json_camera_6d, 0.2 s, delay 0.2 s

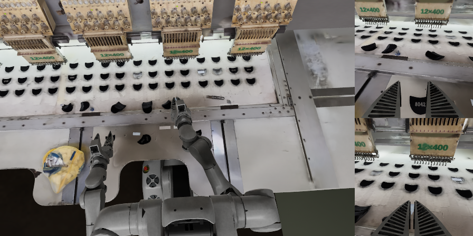R -8 -101 1247, -18 -59 79, 98 -19 8, 7. L -387 91 1206, -16 -55 82, 98 -19 6, 56. Camera 1214, 0 -35 -94
{"right": {"position": [-0.008, -0.101, 1.247], "rotation": [-0.104, -0.786, -0.609, 0.979, -0.189, 0.078], "gripper": 0.007}, "left": {"position": [-0.387, 0.091, 1.206], "rotation": [-0.122, -0.813, -0.570, 0.980, -0.191, 0.062], "gripper": 0.056}}

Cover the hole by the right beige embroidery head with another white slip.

{"right": {"position": [0.033, -0.137, 1.259], "rotation": [-0.097, -0.786, -0.611, 0.983, -0.170, 0.063], "gripper": 0.005}, "left": {"position": [-0.387, 0.090, 1.206], "rotation": [-0.122, -0.813, -0.570, 0.980, -0.191, 0.062], "gripper": 0.057}}
